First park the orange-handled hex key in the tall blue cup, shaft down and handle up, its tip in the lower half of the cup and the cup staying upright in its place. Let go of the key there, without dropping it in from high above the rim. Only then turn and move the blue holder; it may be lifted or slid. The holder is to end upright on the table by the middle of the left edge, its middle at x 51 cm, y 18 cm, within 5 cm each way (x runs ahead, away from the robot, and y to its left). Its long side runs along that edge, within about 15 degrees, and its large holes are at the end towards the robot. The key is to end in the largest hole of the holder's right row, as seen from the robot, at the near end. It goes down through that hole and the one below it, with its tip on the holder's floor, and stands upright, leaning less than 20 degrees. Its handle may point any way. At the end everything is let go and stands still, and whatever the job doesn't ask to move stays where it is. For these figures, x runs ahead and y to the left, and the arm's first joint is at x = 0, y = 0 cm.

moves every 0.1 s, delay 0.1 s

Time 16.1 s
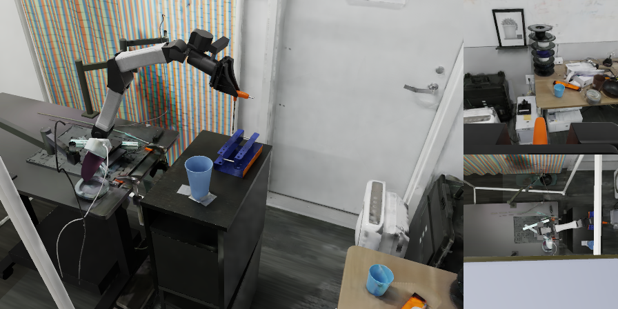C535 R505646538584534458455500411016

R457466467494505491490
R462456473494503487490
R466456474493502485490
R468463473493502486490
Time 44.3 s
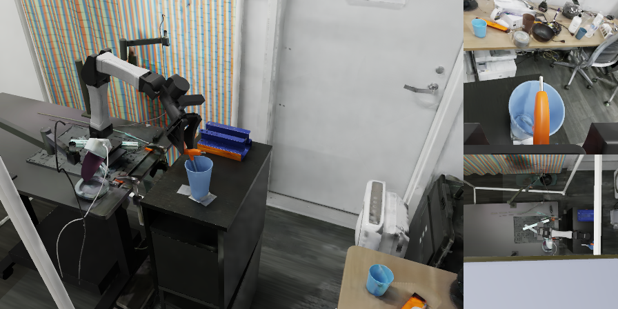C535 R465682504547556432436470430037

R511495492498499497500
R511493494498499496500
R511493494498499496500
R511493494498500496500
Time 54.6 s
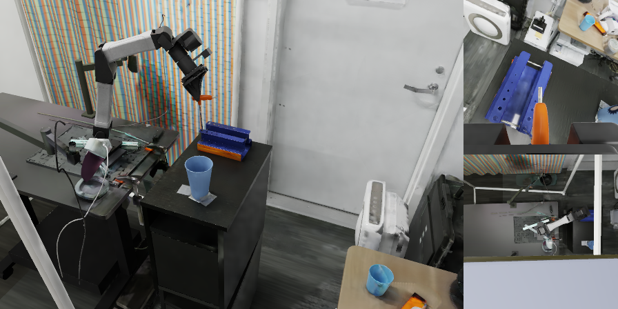C535 R471666568559577474495472404017

R495490499
R495491499
R496494499
R498498499
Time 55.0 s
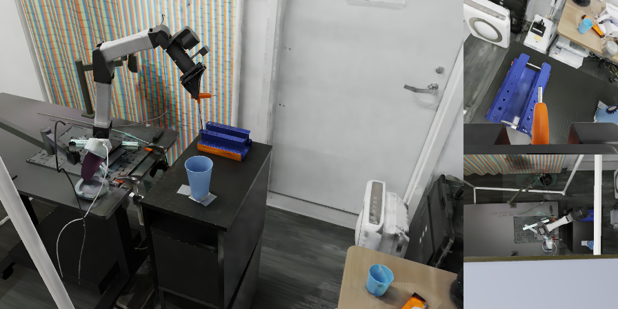C535 R469662568561575475494472404017

R500502500
R501504500
R501503500
R501503500
R501503499
R501503499
R501503500
R501503499
R501503499
R501504499500500502490
R501505498
R503506498500500503490
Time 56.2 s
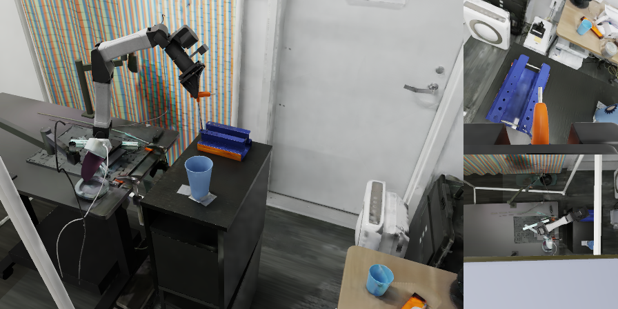C535 R469663568561575475494472404017

R503506499500500504490
R504505500500500504490
R503503500500500504490
R501501499501500503490
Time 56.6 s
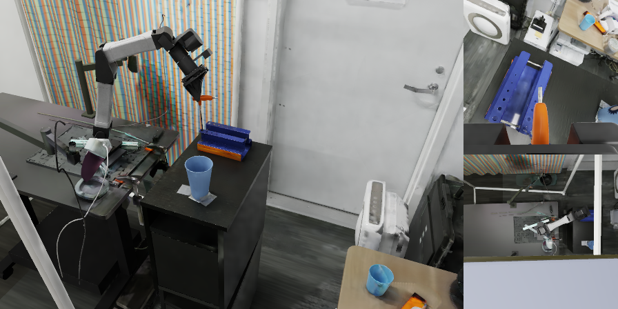C535 R472666568558578474495472404017

R501500499501500503490
R501500500
R501502500501500503490
R501503500501500503490
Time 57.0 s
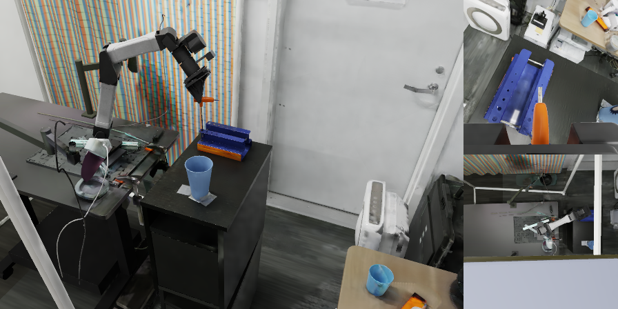C535 R473668568555579474496471404017

R502502500501500504490
R500504499
R499506499
R498509499
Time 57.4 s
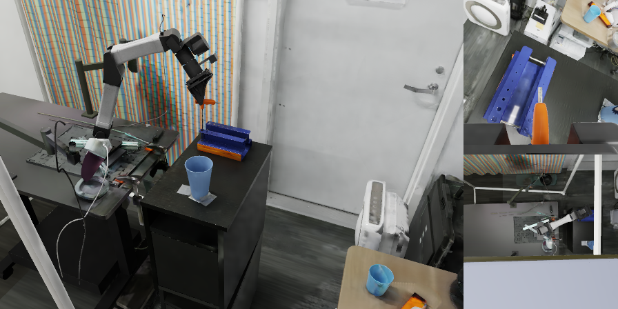C535 R474670568553581474497471404017

R498511499
R499509499
R499503499502500495490
R498497499502500494490
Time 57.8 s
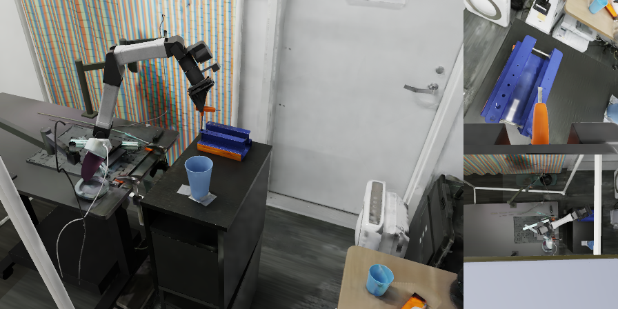C535 R473679568548584473499470404017

R498493499502500494490
R499492499502500494490
R499496499502500495490
R499497499502500496490
